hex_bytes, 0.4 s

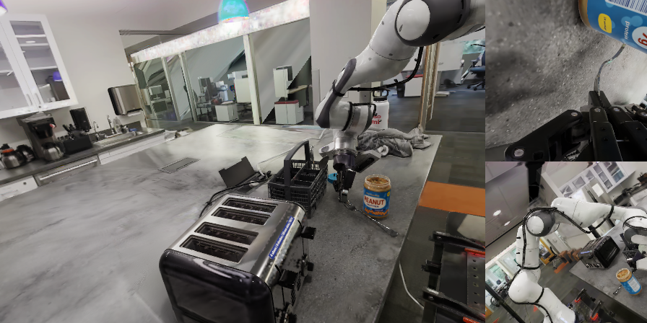R 272 452 724, -29 65 -71, 16 -69 -70, 2. Camera 502, -5 35 93, 99 14 0

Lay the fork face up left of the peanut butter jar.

80280480E80380C7F0FFF
